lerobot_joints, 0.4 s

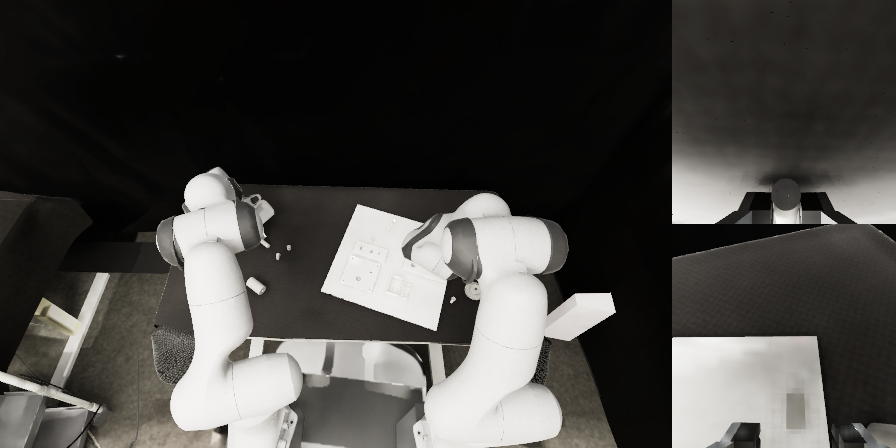R joints 4 33 -2 -134 32 195 31, 567 -295 54, 43 -12 -89, -28 -96 0, 39. L joints 19 52 0 -88 -24 102 23, 559 366 18, -39 -54 -74, 81 -59 0, 14. Camera -145 49 1152, 57 4 -82, 7 -100 1
{"right_j1.pos": 4.3, "right_j2.pos": 33.5, "right_j3.pos": -1.5, "right_j4.pos": -133.6, "right_j5.pos": 32.5, "right_j6.pos": 194.6, "right_j7.pos": 31.2, "right_grip.pos": 49, "left_j1.pos": 18.8, "left_j2.pos": 52.1, "left_j3.pos": 0.3, "left_j4.pos": -87.6, "left_j5.pos": -23.7, "left_j6.pos": 102.3, "left_j7.pos": 23.1, "left_grip.pos": 18}

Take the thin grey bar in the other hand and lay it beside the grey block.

{"right_j1.pos": 4.0, "right_j2.pos": 33.9, "right_j3.pos": -1.3, "right_j4.pos": -133.3, "right_j5.pos": 32.4, "right_j6.pos": 195.0, "right_j7.pos": 31.3, "right_grip.pos": 49, "left_j1.pos": 18.8, "left_j2.pos": 52.1, "left_j3.pos": 0.3, "left_j4.pos": -87.6, "left_j5.pos": -23.7, "left_j6.pos": 102.3, "left_j7.pos": 23.1, "left_grip.pos": 0}
